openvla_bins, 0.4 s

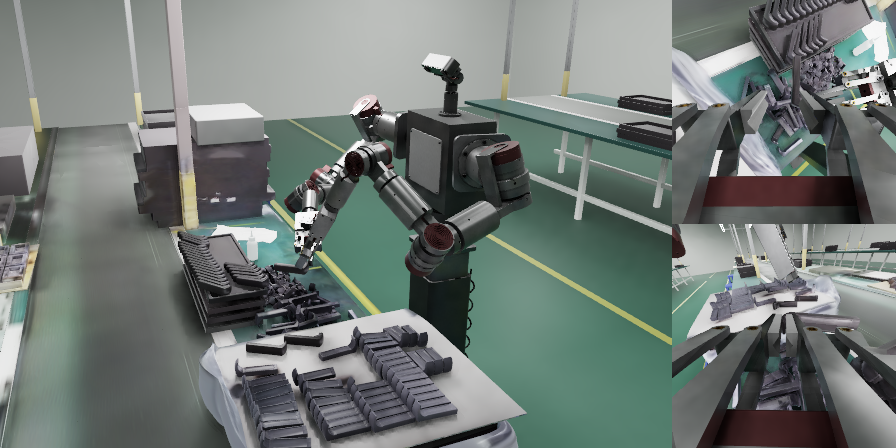R -80 103 1724, 1 62 -78, -100 7 5, 5. L -90 90 1640, -40 66 64, 22 -61 76, 40. Camera 888, 0 -94 -34

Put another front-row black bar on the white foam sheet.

134 130 122 128 126 127 0 127 123 135 130 129 126 128
